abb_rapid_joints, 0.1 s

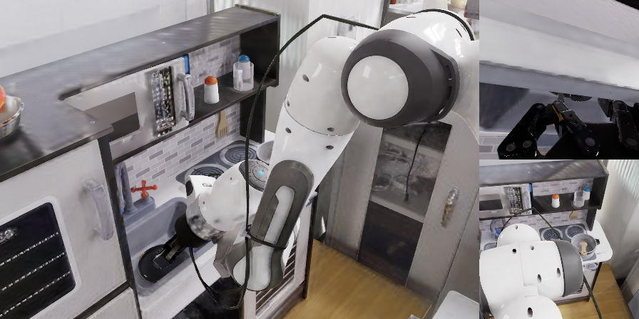R joints 0 41 3 -124 -20 204 3, 676 108 38, 60 19 -77, -30 95 0, 53. Camera 82 531 737, 56 -63 -54, -75 -66 -1
MoveAbsJ [0.1,41.5,3.4,-123.5,-19.6,203.8,3.0], vmax, fine, tool0;
g_MoveTo 53.3;

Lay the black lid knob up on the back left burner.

MoveAbsJ [0.2,41.5,3.3,-123.8,-19.1,204.1,2.8], vmax, fine, tool0;
g_MoveTo 49.7;
